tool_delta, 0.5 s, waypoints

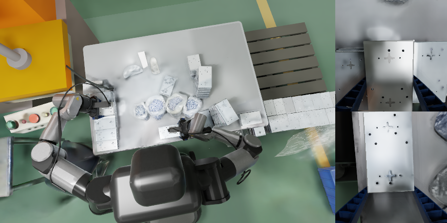R 69 1166 68, -29 96 -3, -13 -1 99, 80. L -424 1081 194, 26 97 3, 11 0 -99, 80. Camera 1184, -1 99 17, 100 1 0

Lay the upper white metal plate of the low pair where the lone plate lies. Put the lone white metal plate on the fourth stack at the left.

R499501501500500500521 L498500499500500500521
